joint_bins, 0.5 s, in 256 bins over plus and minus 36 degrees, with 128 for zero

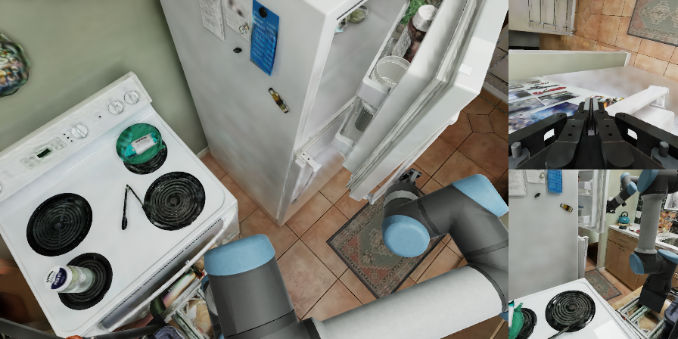R joints -221 -79 77 -310 62 -117, 574 -166 390, 76 -4 -65, -65 3 -76, 1. Camera 139 33 1099, 34 20 -92, 50 -86 0

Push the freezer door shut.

137 123 134 124 134 136 0
